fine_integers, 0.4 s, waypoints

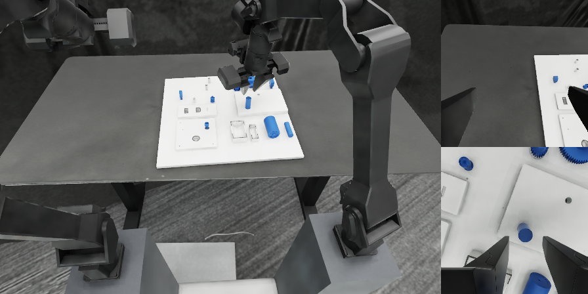R 413 -93 89, 18 7 -98, 35 -94 0, 31. L 357 245 277, 75 -1 -66, -1 -100 0, 86. Camera -171 32 533, 65 -4 -76, -8 -100 -1
41297,-9327,8887,-30386,-5501,-3038,3109,35733,24497,27655,28557,-123,12928,8600

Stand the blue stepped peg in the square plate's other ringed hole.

41401,-9230,5725,-30369,-5453,-3043,3074,35735,24498,27661,28553,-129,12945,8600
